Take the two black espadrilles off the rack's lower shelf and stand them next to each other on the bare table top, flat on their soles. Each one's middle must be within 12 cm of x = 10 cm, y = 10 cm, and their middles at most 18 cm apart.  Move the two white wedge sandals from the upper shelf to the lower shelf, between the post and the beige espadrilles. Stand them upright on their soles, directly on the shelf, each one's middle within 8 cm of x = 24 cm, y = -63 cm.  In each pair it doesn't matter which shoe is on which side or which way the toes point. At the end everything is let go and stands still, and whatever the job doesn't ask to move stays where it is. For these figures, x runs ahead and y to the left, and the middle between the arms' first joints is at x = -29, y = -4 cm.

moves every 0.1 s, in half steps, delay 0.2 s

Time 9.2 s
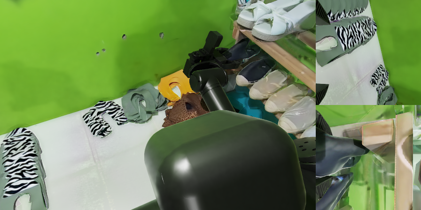C550 R583657445583522551552500415068e566654335 L398646285503558581600498497095e447638179

R405502435502478498490
R404502426502470498490
R405500419502464498490
R412498413502462500490e519548416
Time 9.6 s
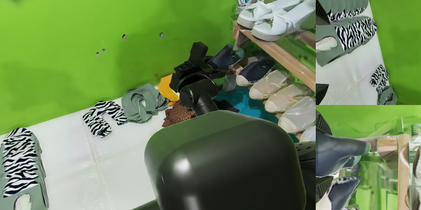C550 R562657430572520566568500426068e566664322 L398646285503558581600498497095e447638179

R418498416500460500490e525540419
R430498416500460500490
R436498419500460500490
R439502422500460500490
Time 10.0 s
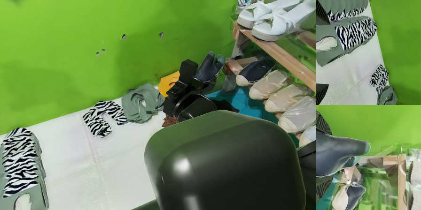C550 R546656414551520584585500448068e572671308 L398646285503558581600498497095e447638179

R437502425500460500490
R440506430500460500490
R439506434500460500490
R443510438500460500490
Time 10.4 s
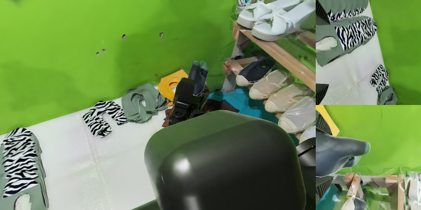C550 R535656401529519594596500471068e582673299 L398646285503558581600498497095e447638179

R442512442500460500490e552496468
R442514442500462500490e551492471
R442512442498462500490
R442512444498460500490
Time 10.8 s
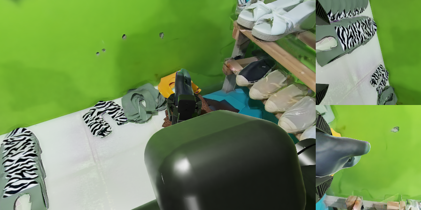C550 R523659390501519598600500499068e593672294 L398646285503558581600498497095e447638179

R442512444500460500490
R440518442500460500490
R440520442500462500490
R440520442498462500490
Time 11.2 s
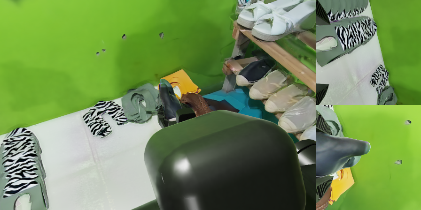C550 R509662378470519594595499530068e604669293 L398646285503558581600498497095e447638179

R438522442498460500490
R440522442500460500490e525488498
R440526442500462500490e516492499
R440532442496462499490
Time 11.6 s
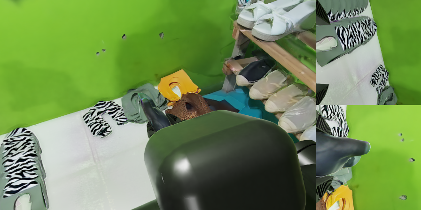C550 R497665368448519583584499554068e610666295 L398646285503558581600498497095e447638179

R438528444498462500490
R440524446500462500490
R438526444500462500490
R440526446500462498490
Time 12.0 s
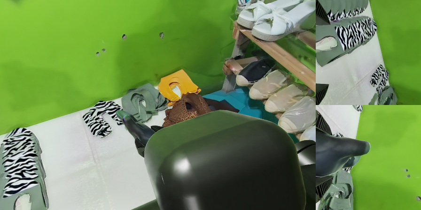C550 R484671355427520565566500575068e612664297 L398646285503558581600498497095e447638179

R438524446500462498490
R436532445500462500490e475510514
R432540441500462500490e468514511
R434554441498466498490
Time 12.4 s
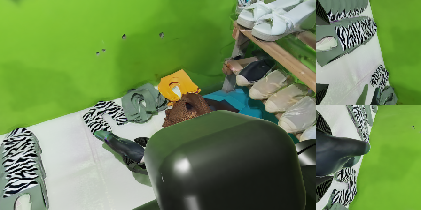C550 R471677344412521542543499590068e609665302 L398646285503558581600498497095e447638179

R436558445498470498490
R441562450498474500490
R446564455498478500490
R461550468500484498490
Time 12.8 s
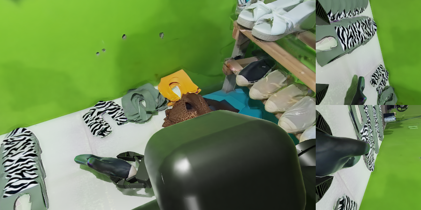C550 R457690331404522519520500598068e601668305 L398646285503558581600498497095e447638179

R473532478500490498490
R485512490500494500521e485506492
R493502495500498502521
R500500500498502502518
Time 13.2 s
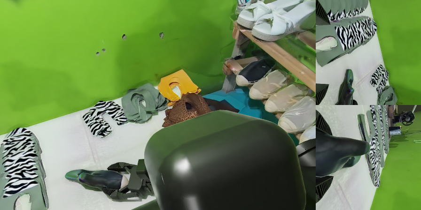C550 R453696327404523513513499599069e596669305 L398646285503558581600498497095e447638179

R502504500498500500509
hold
hold
hold
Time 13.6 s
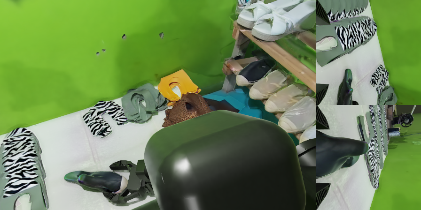C550 R453696327403522513513499599088e597669304 L398646285503558581600498497095e447638179

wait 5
R519478497
R537454494
R560426503500508500500
R575412512500514502500
R578418532502524502500
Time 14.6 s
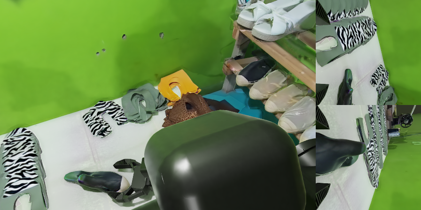C550 R460689327404524515515500599088e603667304 L398646285503558581600498497095e447638179

R573434550502534500500
R570444555500540500500e537490455
R568446555500540500500e526496449
R568448557500540500500
